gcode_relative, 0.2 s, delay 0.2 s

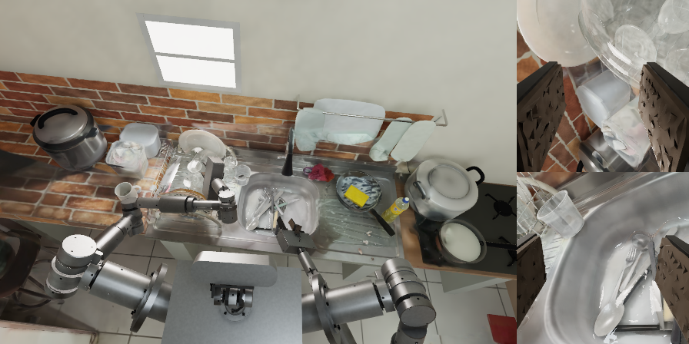R 351 -157 137, 87 35 -35, 12 -84 -53, 56. L 496 191 293, 69 42 -59, -69 14 -71, 36. Camera -124 -40 1328, 51 1 -86, 6 -100 3

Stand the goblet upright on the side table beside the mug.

T1 G91 G1 X0.0 Y0.0 Z0.0 A0.0 B0.0 C0.0 S56.3
T2 G91 G1 X0.7 Y-26.0 Z-32.6 A17.3 B2.6 C-9.0 S36.0
